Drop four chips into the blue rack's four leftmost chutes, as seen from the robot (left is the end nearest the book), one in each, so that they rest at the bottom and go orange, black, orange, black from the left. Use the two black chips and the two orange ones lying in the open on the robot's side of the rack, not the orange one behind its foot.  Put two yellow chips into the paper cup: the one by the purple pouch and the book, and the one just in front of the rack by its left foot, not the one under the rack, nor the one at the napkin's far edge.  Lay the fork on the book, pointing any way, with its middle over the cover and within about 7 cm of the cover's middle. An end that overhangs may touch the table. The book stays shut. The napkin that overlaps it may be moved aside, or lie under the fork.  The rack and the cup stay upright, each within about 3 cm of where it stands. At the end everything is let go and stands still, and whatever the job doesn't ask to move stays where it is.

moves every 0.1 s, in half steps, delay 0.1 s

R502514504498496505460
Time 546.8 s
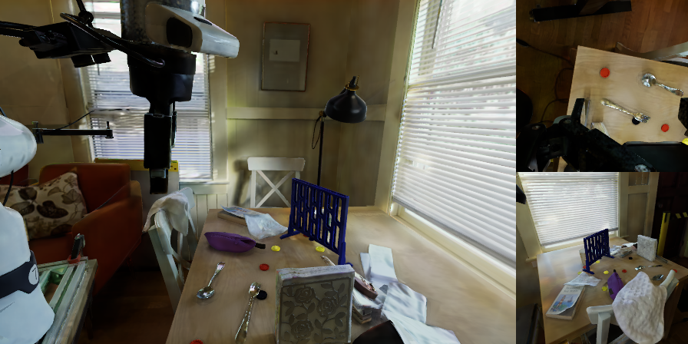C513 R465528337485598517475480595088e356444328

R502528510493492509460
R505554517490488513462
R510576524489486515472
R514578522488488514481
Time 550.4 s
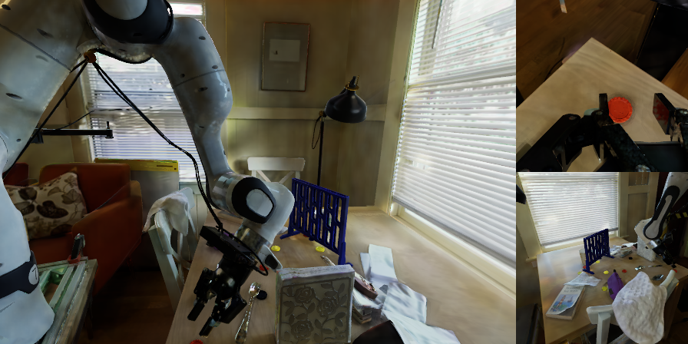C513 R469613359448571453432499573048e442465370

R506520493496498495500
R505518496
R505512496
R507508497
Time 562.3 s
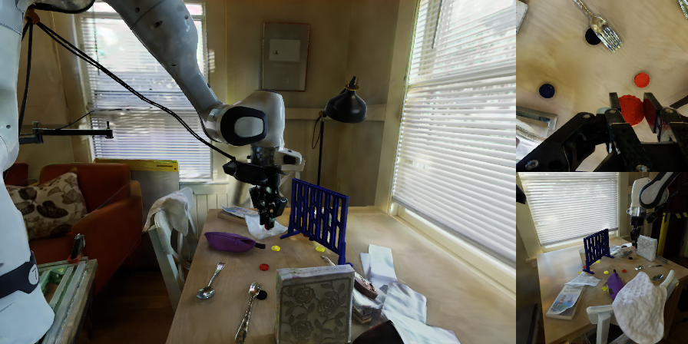C513 R508578412504600502440501580029e420446362

R544460579516506476490
R532468567512506482490
R533466569514504481490
R536464572515504479490
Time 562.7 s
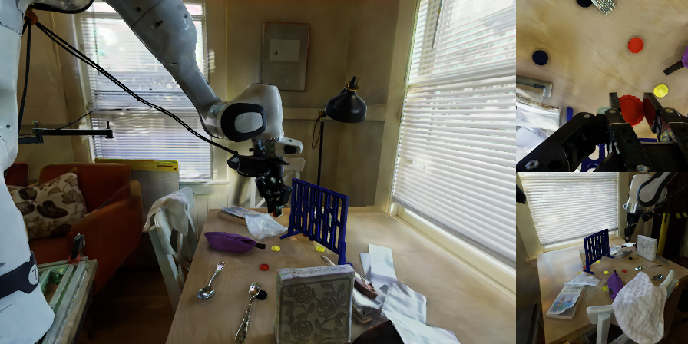C513 R514572421515599509442501582029e419446362

R544460579516506476490
R532472567512504482490
R536472570512504482490
R542472574513504479490
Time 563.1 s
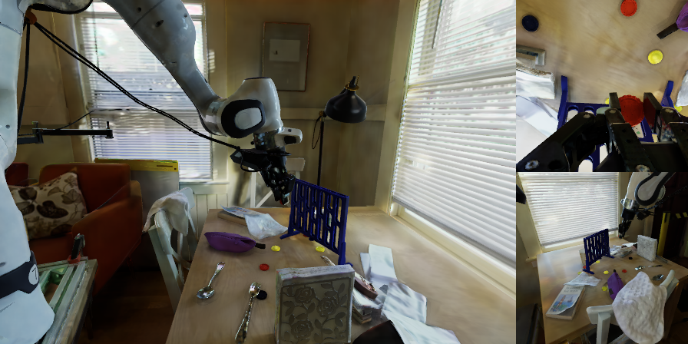C513 R519565430525596516444501583029e419446363

R549468581516504476490
R539480568511504480490
R543480571511502480490
R548478573510502478490
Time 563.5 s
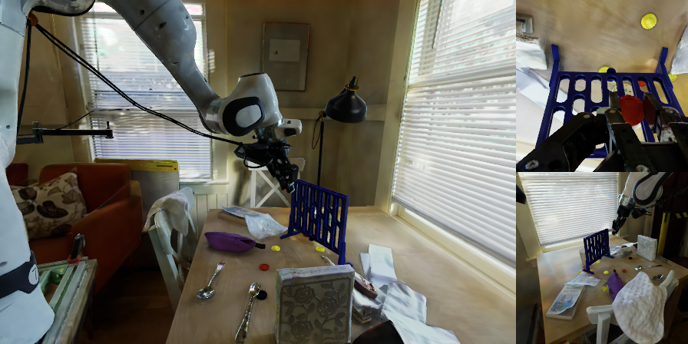C513 R525559439534591523446499584029e419447365

R555472581512504476490
R546480568509502479490
R547484571509502479490
R553486575510502478490
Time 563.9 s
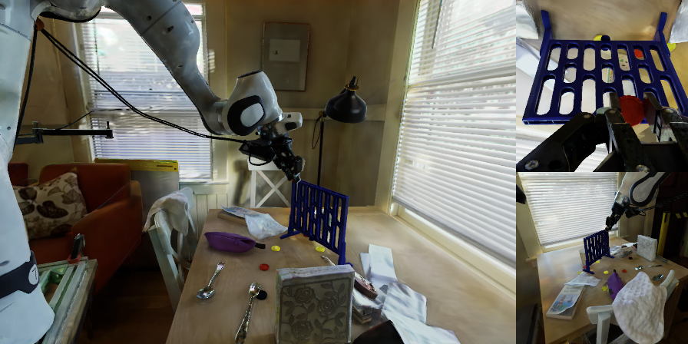C513 R531554447543586528447499585029e421448368

R558484582512504476490
R548492569509502481490
R546510563509502481490
R546522552508500482490
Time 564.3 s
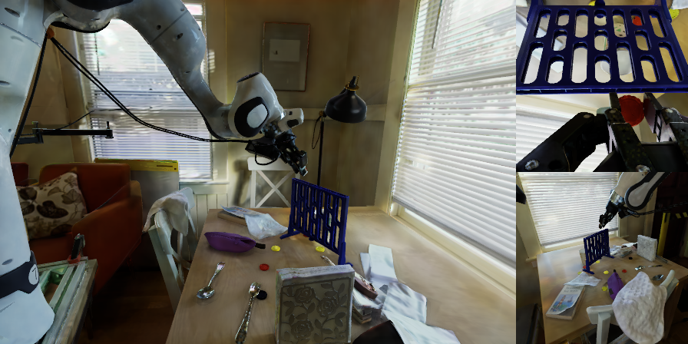C513 R537549455551580531449499586029e423451373

R545530546507500480490
R540532544508500482490
R532528541506500484490
R520528537504498490490
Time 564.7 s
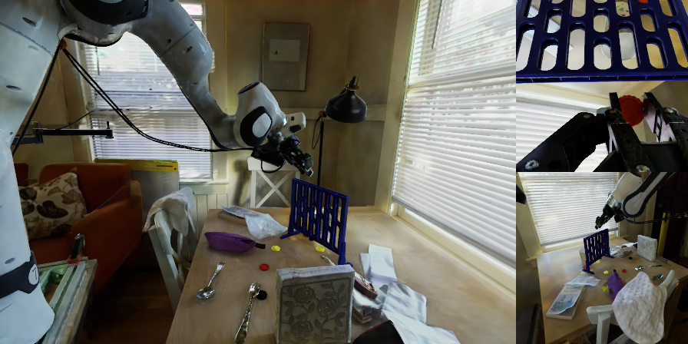C513 R543551459558574534450499587029e426456378

R513526531501498493490
R507526527500498494490
R504528524500498494490
R501530523500498496490
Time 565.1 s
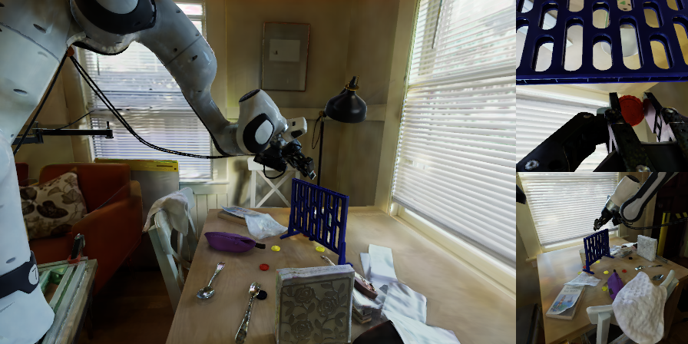C513 R546554461560572534451499587029e428459381

R501528523
R500522522
R500516520
R500512520
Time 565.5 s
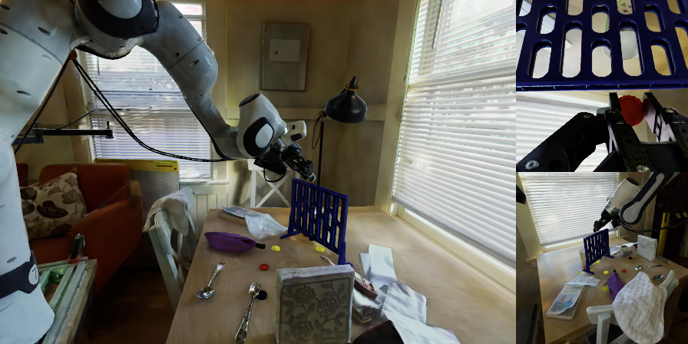C513 R546556461560572534451500587029e428460382

R499512518
R499512518
R498512516
R499510513
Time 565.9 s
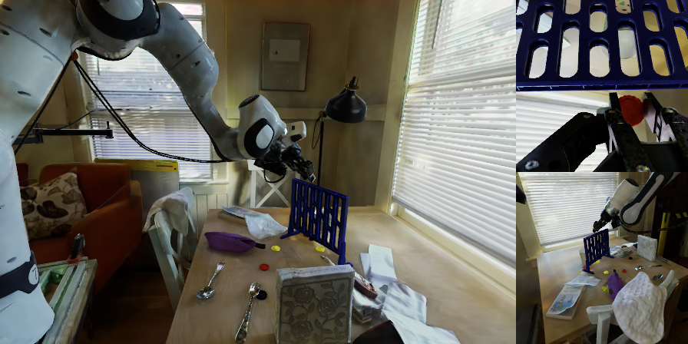C513 R546557462561572535451500587029e428461383

R500504506
hold
hold
R501496497
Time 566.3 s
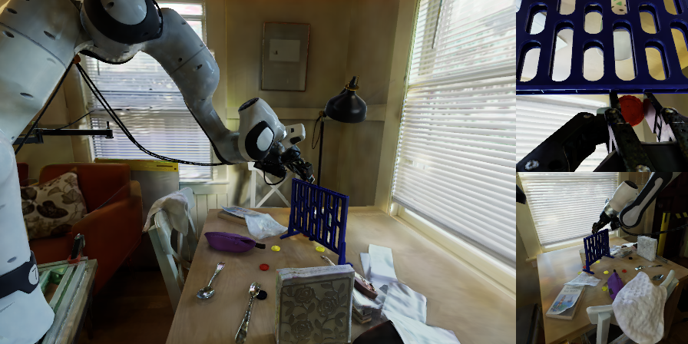C513 R546558464561571535450500587029e429462384

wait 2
R496500500
R497504499
R498508501
R498508501
R498508501
R499508503
R499506503
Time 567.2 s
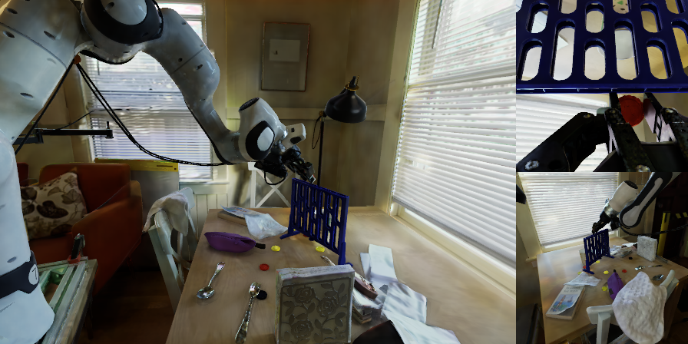C513 R546558464561571535450500587029e429462384

R499504503
hold
hold
hold
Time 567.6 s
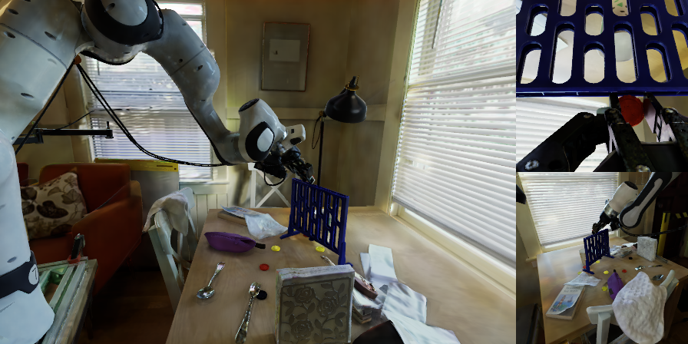C513 R546559464561571535450500587029e429462385

hold
R503504501
R503510503
R503510501
R503508501
R503504501
hold
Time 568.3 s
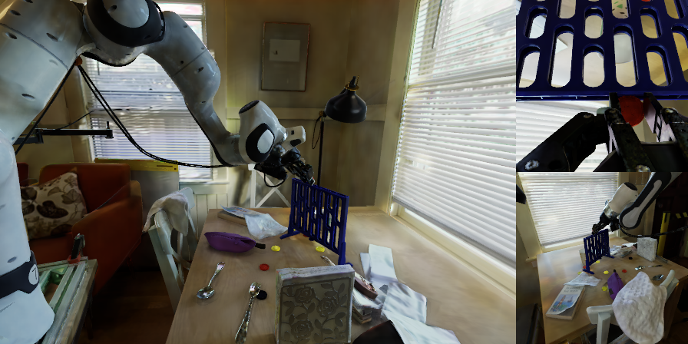C513 R546560464561571535450500587029e430463385

hold
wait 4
R502502499502500499519
R502502499502500499519
R500502500500500500519
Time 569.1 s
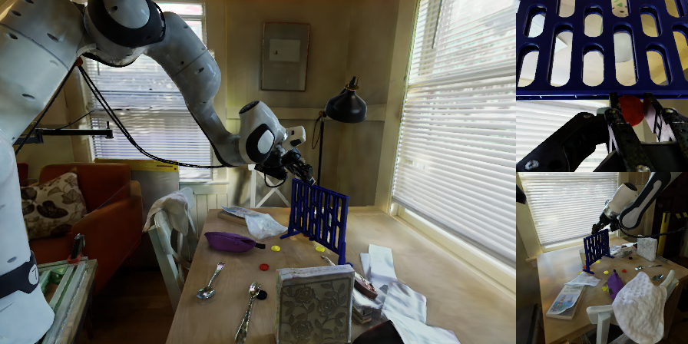C513 R546560464561571535450500587031e430463385

R499500498500500500513
R498498501
hold
hold
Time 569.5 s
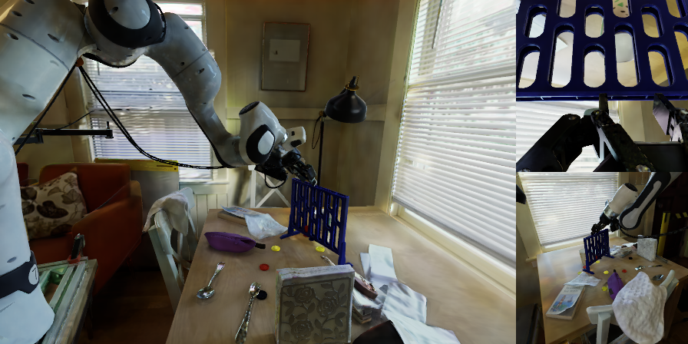C513 R547560464561571535450500587048e430463385

hold
hold
hold
hold
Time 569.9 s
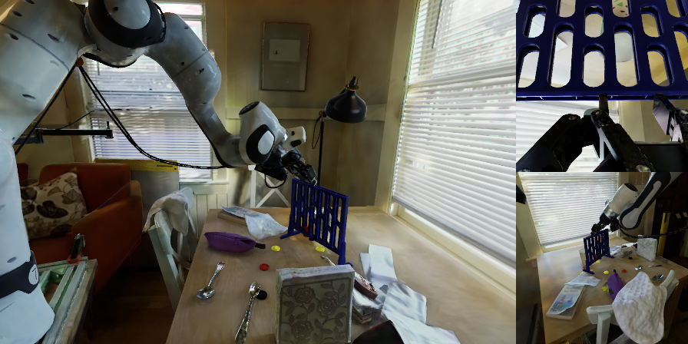C513 R547560464561571535450500587048e430463385

hold
R485490491498502505500
R473482483494506511500
R454476472488514522500
R436472462483522531500
R430482451479528539500
R427496444481530543500
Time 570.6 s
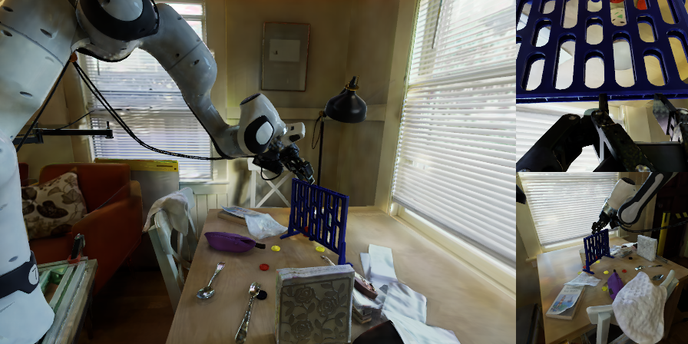C513 R543558462556578528456500590048e426460384

R434524436482532544500
R444544434482532544500
R454558437482532546500
R461562443484532546500
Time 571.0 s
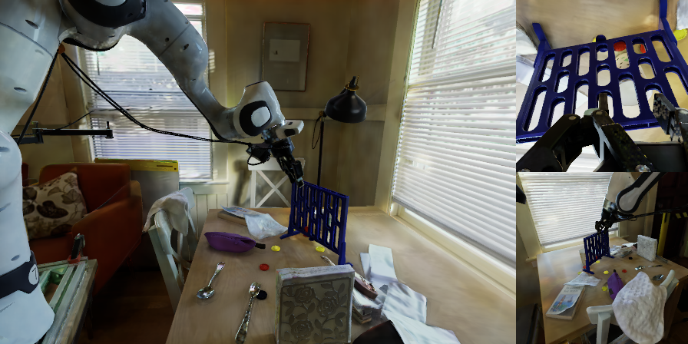C513 R535560456543589515467500595048e422456382

R468562448487532547500
R472564453489532546500
R475568456491532547500
R476568458491532547500
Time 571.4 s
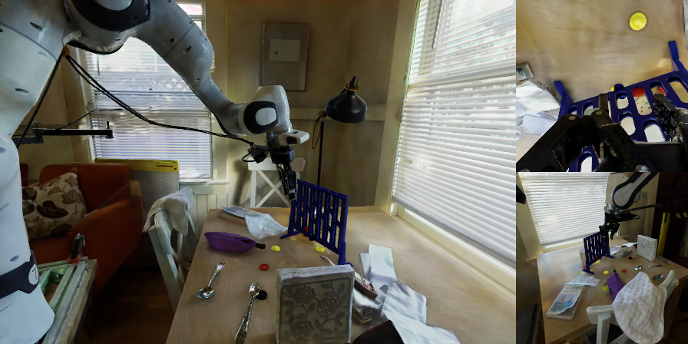C513 R527570447519598503484500599048e425458383

R474568459494532548500
R475568461496532547500
R475566461498532546500
R475566461498532548500
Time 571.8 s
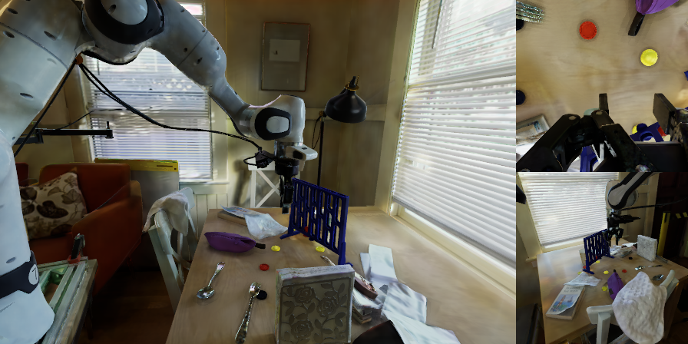C513 R522580440495600500499500600048e431463383

R472566460500532548500
R472566460502532547500
R470570458504532546500
R467574457504532546500
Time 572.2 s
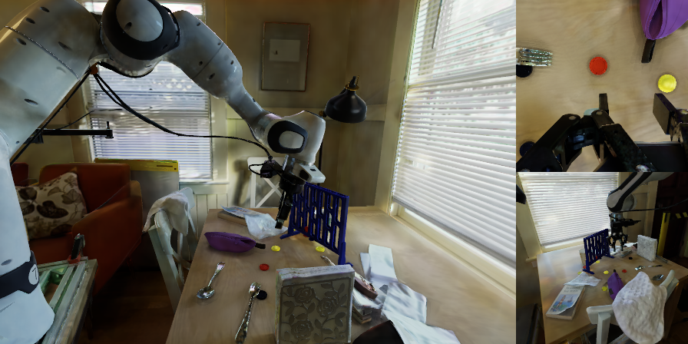C513 R517590434473596504514500599048e439470382

R476556469503524533500
R479552476504524535500
R477548481507524538500
R478546488510528544500
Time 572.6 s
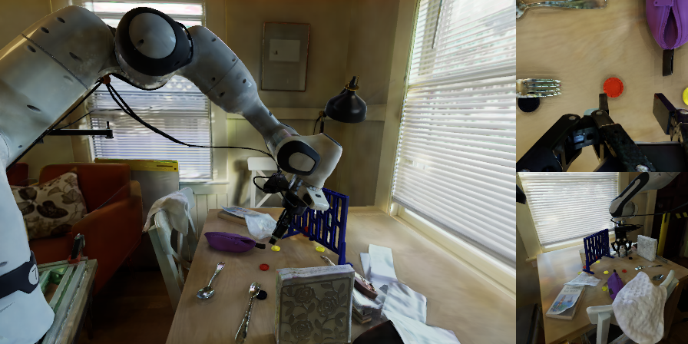C513 R512599429456589512526500596048e446477380

R484548487512530545500
R489552494510528539500
R493550499507522532500
R492544506504516526500
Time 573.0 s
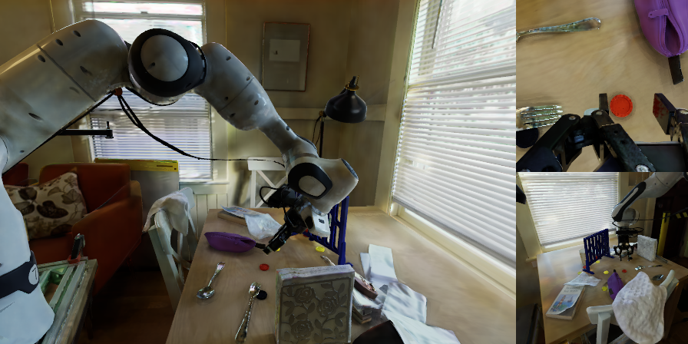C513 R509607427442578525539499592048e453485376

R491534510502512521500
R493526509500508515500
R495522504498506510500
R496518502497504508500
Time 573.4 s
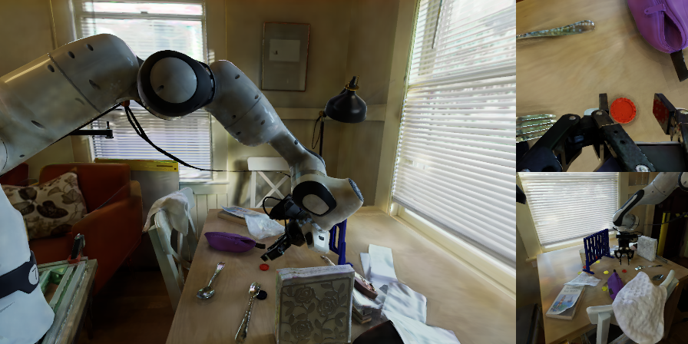C513 R508612428438572531543499590048e457492375

R496516500496504506500
R495518498496504506500
R494516496496504506500
R496514495496504506500
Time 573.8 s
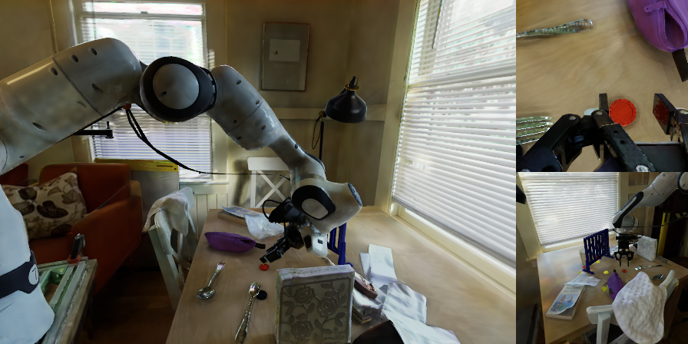C513 R507615429437571531543499590048e458494375

R500510496495504504500
R502506495495504504500
R502504495495504504500
R502504495495504504500
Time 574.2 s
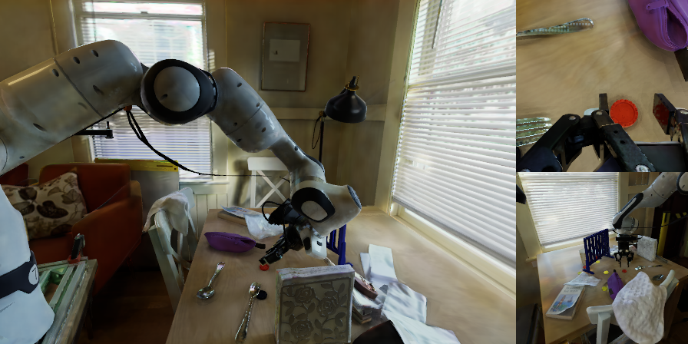C513 R506616429437571531544500590048e458495375

R500504494
R498502494
R498500494
hold
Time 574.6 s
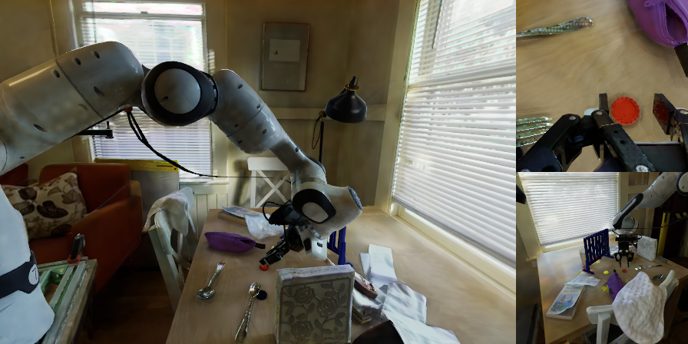C513 R507616429436571531545502589048e458496375

hold
hold
hold
hold
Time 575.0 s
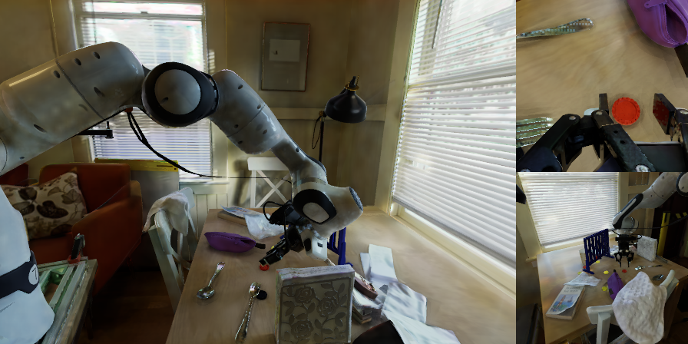C513 R507616429436570531545502589048e458496375

hold
R497510499
R496518502
R494524502
R495526504
R498526505
R498526505
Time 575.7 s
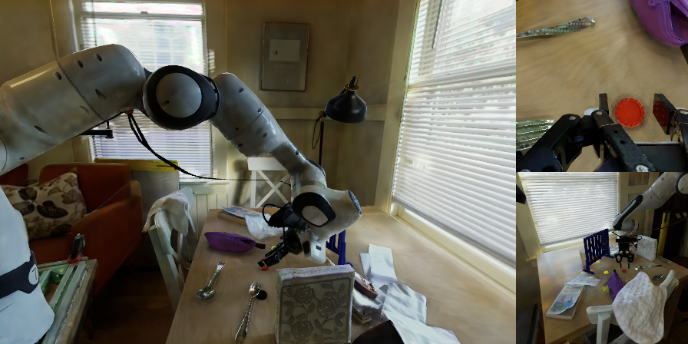C513 R505618429435570531545503589048e459498375

R502522506
R502520506
R505518507
R505514507501500493500
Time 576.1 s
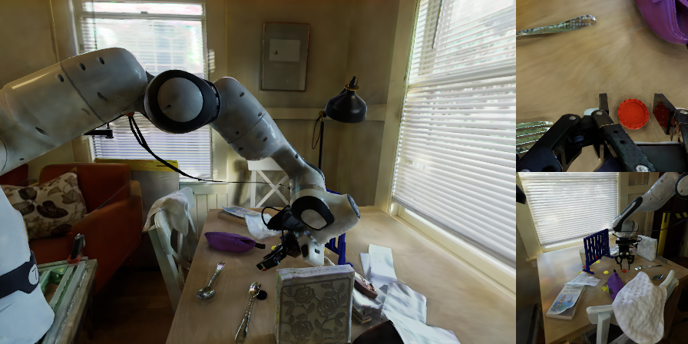C513 R504620429434569530545503589048e459499375

R507512506501500493500
R506510504501500493500
R506510504
R504510505
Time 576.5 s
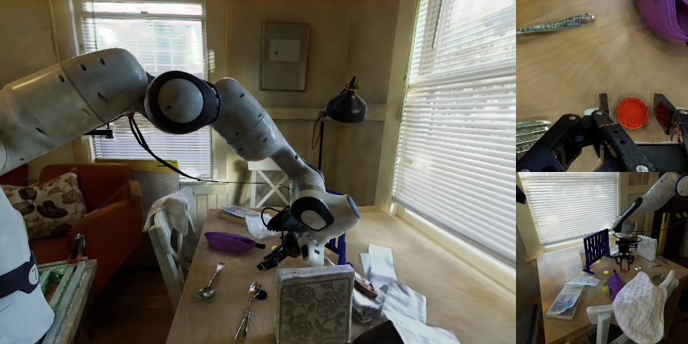C513 R504621429435569531545503589048e459499375

R502508504
R498506501
R497504499
R497500497
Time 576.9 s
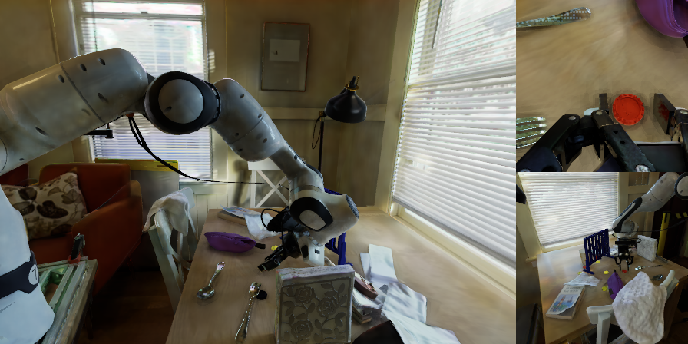C513 R505622430436571531546502589048e459499375

hold
R497496499
R499496498
R500496500
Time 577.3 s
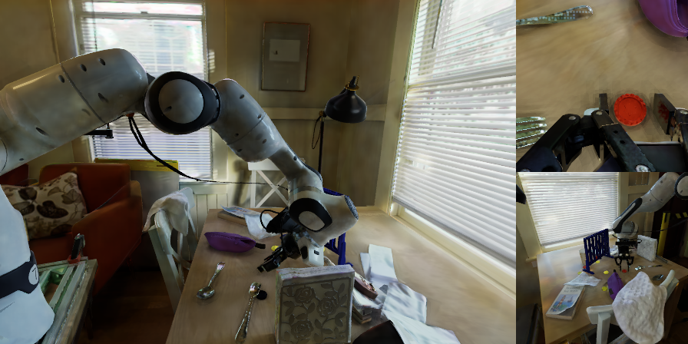C513 R505623429437571531545502589048e459499376

R500494500
R500490500
R500486500
R500490500
R499496498
hold
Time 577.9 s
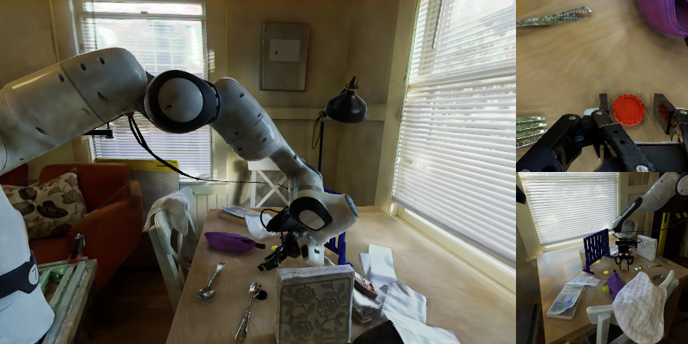C513 R505622430437571531545501589048e459499375

hold
hold
hold
hold
R500500500501500502460
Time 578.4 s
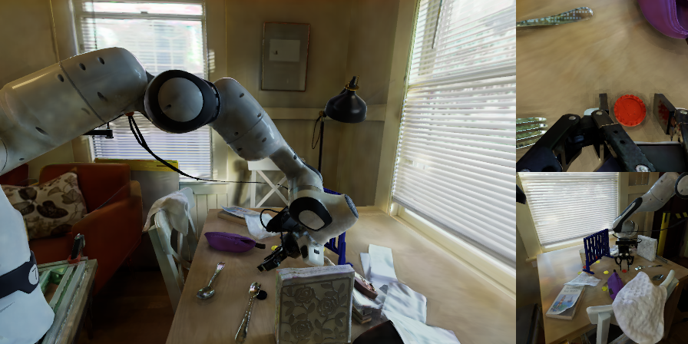C513 R505622429437571531545501589048e459499375

R500500500501500502460
R500500500501500502460
R500500500501500502464
R500500500501500502471
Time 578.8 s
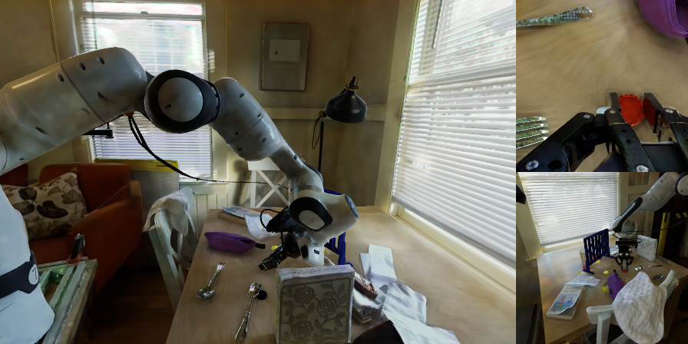C513 R505622429437571531545501589029e459499375

R498500501501500502471
R498500501501500502471
hold
hold
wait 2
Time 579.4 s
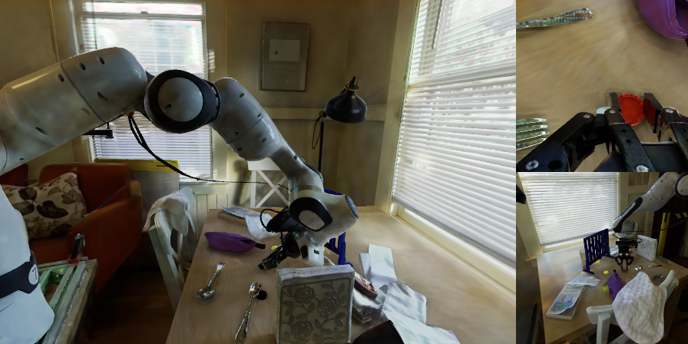C513 R505622429436571531545501589029e459499375

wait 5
R508484499498496494490
R514468496494492490490
R517450495490486480490
R518436490484480472490
R520424500479472461490
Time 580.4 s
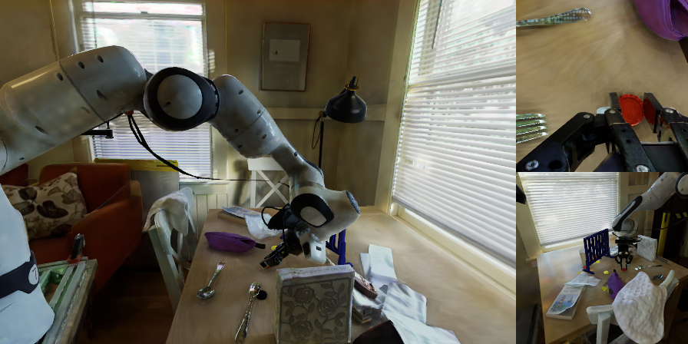C513 R507619430438573530543500590029e458497376

R517418510479470455490
R515412526479468450490
R513408536480468452490
R514410538482468451490
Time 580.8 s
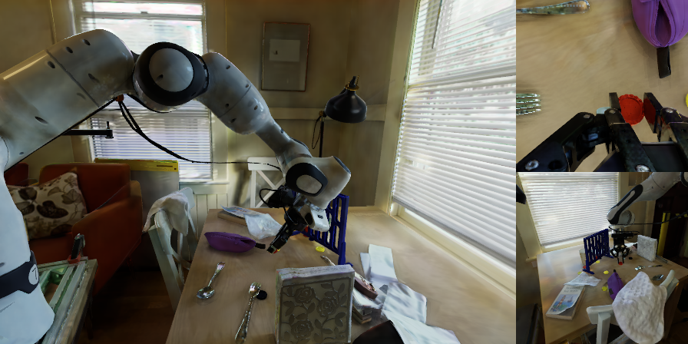C513 R512608434451585516530499595029e451487381

R515414537483470449490
R516418534485472448490
R516418534487474449490
R517418536489474448490
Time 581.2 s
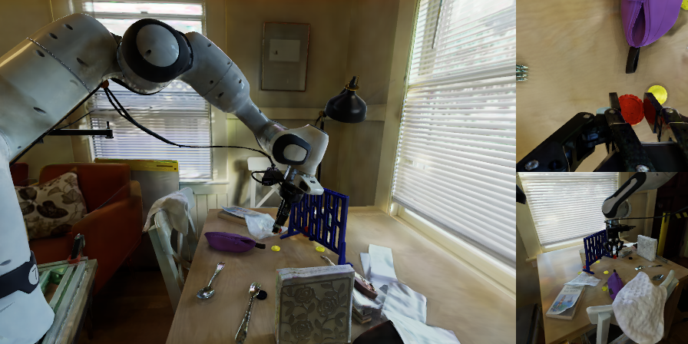C513 R516595443470595505514499599029e442477386

R518416538491474447490
R516416539494474448490
R515416541498474449490
R515414541500474448490
